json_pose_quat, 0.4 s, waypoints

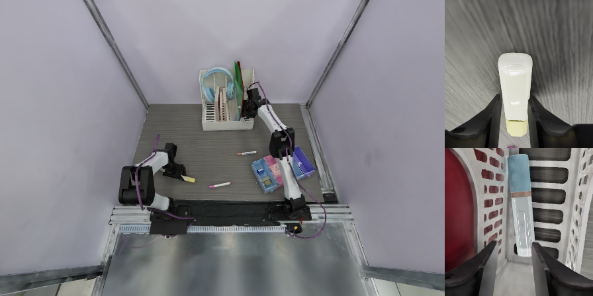R 590 -111 83, 58 22 -78, 5 -97 -23, 32. L 199 263 16, -2 0 -100, 96 -26 -2, 22. Camera -167 10 966, 50 2 -86, 0 -100 -3
{"right": {"position": [0.590, -0.111, 0.083], "rotation": [0.119, -0.944, 0.010, -0.308], "gripper": 0.032}, "left": {"position": [0.199, 0.263, 0.016], "rotation": [0.004, -0.795, -0.606, 0.008], "gripper": 0.022}}

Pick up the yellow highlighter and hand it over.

{"right": {"position": [0.578, -0.114, 0.115], "rotation": [0.116, -0.943, 0.010, -0.312], "gripper": 0.031}, "left": {"position": [0.213, 0.246, 0.056], "rotation": [0.014, -0.824, -0.566, -0.006], "gripper": 0.000}}
